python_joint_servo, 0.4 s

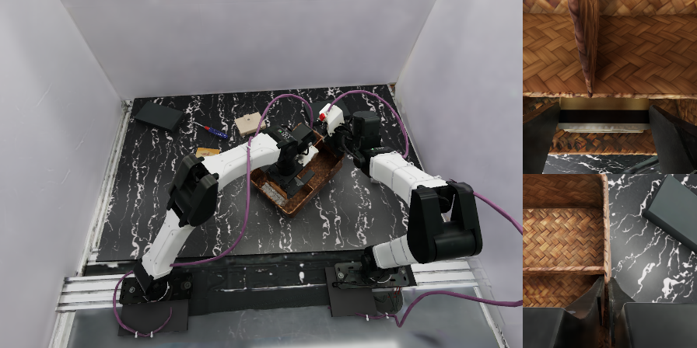R joints 6 81 45 4 -22 -32, 394 -223 146, 75 44 -50, 62 -73 29, 5. L joints -55 132 117 -62 -2 -4, 277 -70 73, 14 -17 -98, -76 -65 0, 85. Camera -153 11 868, 51 -2 -86, -6 -100 -1
right.servo_j([0.099, 1.409, 0.780, 0.071, -0.380, -0.551])
right.gripper.move(0.005)
left.servo_j([-0.955, 2.300, 2.035, -1.084, -0.041, -0.070])
left.gripper.move(0.085)

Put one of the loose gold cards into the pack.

right.gripper.move(0.000)
left.servo_j([-0.948, 2.346, 2.077, -1.112, -0.041, -0.055])
left.gripper.move(0.081)
